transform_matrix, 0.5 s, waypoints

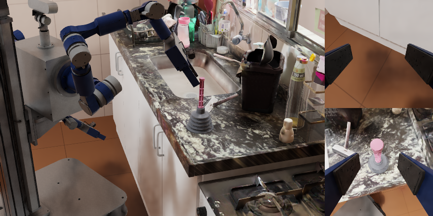R 291 -607 204, 39 -36 -85, -68 -73 0, 59. L 567 392 -581, 73 3 -68, 2 -100 -2, 86. Base. Camera -877 -1631 903, 62 63 -47, 71 -70 0
right matrix: 0.619 -0.682 0.389 0.291 -0.577 -0.732 -0.364 -0.607 0.533 0.001 -0.846 0.204; gripper: 0.059
left matrix: 0.685 0.019 0.728 0.567 -0.001 -1.000 0.027 0.392 0.728 -0.019 -0.685 -0.581; gripper: 0.086
base: 0.000 0.000 0.000

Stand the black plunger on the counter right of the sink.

right matrix: 0.614 -0.681 0.398 0.263 -0.574 -0.732 -0.367 -0.579 0.541 -0.004 -0.841 0.270; gripper: 0.060
left matrix: 0.684 0.020 0.729 0.567 0.002 -1.000 0.025 0.392 0.729 -0.016 -0.684 -0.580
base: 0.000 0.000 0.001
